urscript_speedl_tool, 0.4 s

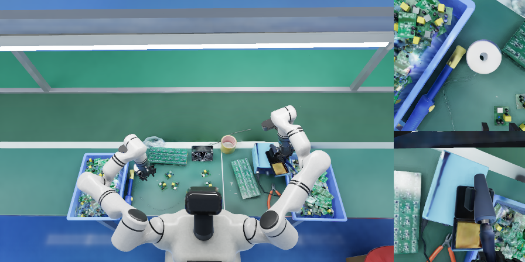R 411 1074 511, 25 96 -11, 92 -20 33, 19. L -253 1136 446, 0 100 0, 82 0 57, 33. Camera 1279, -1 85 53, 100 1 0

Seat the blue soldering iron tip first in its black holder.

speedl(in_tool([0.016, -0.001, 0.008, 0.00, 0.00, 0.00]), a=5) # right
rq_move(255) # right
speedl(in_tool([0.000, 0.000, 0.000, 0.00, 0.00, 0.00]), a=5) # left
rq_move(114) # left
